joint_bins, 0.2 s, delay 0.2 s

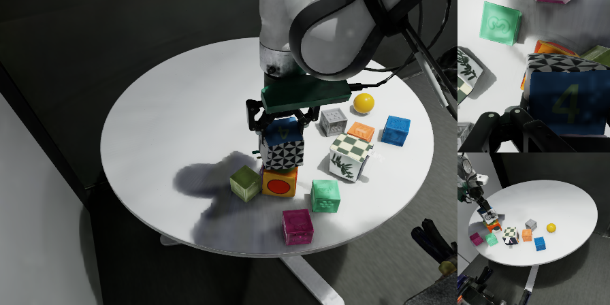R joints 11 33 18 -112 -15 143 54, 544 287 159, -1 0 -100, 29 96 0, 72. Camera 144 553 604, 66 -24 -71, -41 -91 -8

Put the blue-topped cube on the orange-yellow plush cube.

130 132 126 128 125 133 131 95
